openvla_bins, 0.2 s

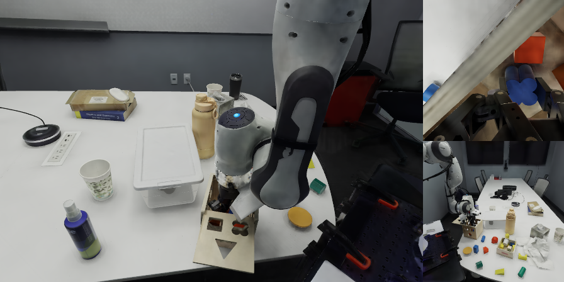R 57 206 680, 3 74 67, -83 39 -39, 38. Camera 611, 4 -81 -58

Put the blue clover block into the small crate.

132 114 116 128 128 128 0
